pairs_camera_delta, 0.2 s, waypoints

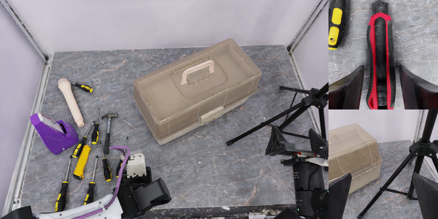R 326 54 573, 10 -93 35, 99 10 -3, 89. L -91 256 794, -10 -20 97, 99 -12 8, 48. Camera 842, -1 -45 -89

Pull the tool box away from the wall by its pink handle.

R: position x=-24 y=-21 z=+4 rotation rx=-5.3 ry=-10.3 rz=+4.1 grip=-7 | L: position x=+11 y=-8 z=-45 rotation rx=+1.6 ry=-0.8 rz=+2.1 grip=+1
